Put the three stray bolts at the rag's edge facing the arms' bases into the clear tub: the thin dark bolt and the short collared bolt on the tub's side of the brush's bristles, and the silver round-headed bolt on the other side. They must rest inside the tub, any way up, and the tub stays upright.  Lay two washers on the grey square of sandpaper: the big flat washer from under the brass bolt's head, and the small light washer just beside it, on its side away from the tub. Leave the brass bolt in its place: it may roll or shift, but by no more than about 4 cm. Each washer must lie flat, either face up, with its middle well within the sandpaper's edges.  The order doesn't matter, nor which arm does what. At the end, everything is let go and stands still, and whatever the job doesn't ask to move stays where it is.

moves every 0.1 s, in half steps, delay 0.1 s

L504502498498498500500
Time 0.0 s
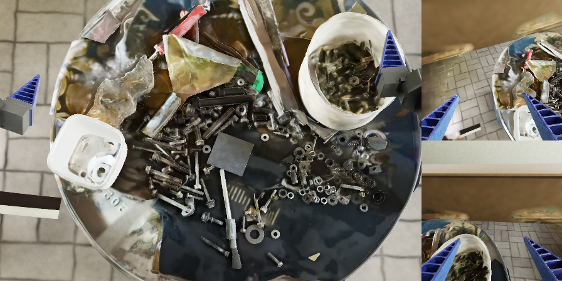C574 R572667337492529595600500508104e580686222 L434666322526559577595501468103e401667227

L508502494496496500500
L517506487490492499493
L525508482486488499493
L535512476480486499489e478454529
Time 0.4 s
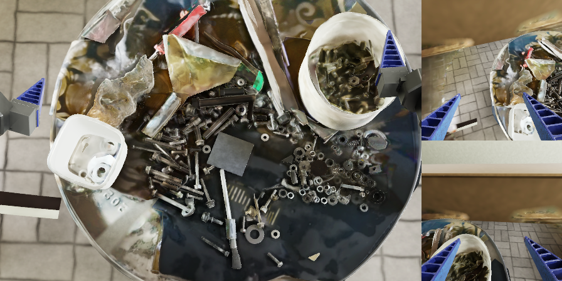C574 R572667337492529595600500508104e580686222 L437667320522563574596497473099e400665229

L542514469476482499493e474440538
L544518465474482502489
L548516467474482500492
L546516467474482498488e506444560
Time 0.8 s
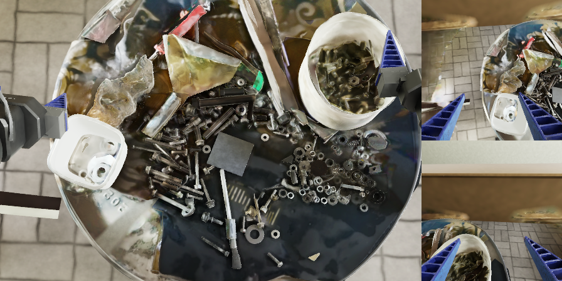C574 R572667337492529595600500508104e580686222 L445671314513576564599492489085e398656238

L546514467476482499492e505440556
L542516467474480500488
L544516467474480500492
L540516470474480500488e515430547
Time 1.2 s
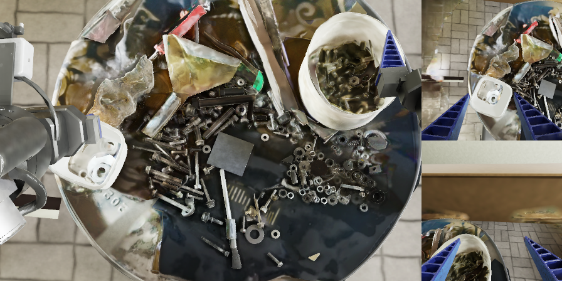C574 R572667337492529595600500508104e580686222 L455675306507587549599489506070e401645250

L542518467474480500492e523438545
L542516469474478500488
L544516469474480498492
L544516469474480498488
